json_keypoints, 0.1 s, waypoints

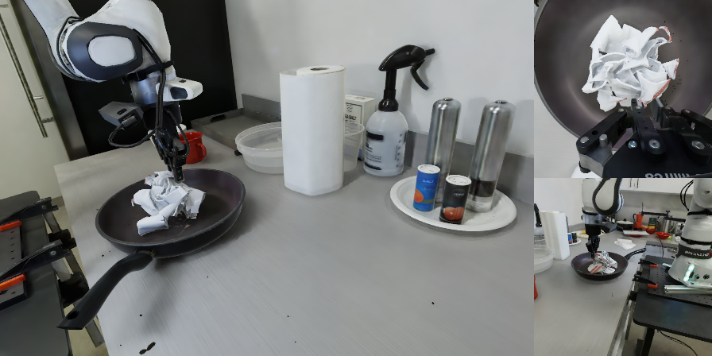R 453 -30 96, 0 -2 -100, -4 100 -2, 19. Camera 258 -671 384, 50 74 -44, 80 -59 -8
{"arm": {"points": [453.2, -27.7, 215.7, 454.0, -48.9, 96.0, 452.5, -10.2, 95.4]}}

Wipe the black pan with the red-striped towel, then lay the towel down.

{"arm": {"points": [443.7, 8.4, 209.0, 443.9, -2.8, 89.0, 443.5, 17.9, 88.9]}}
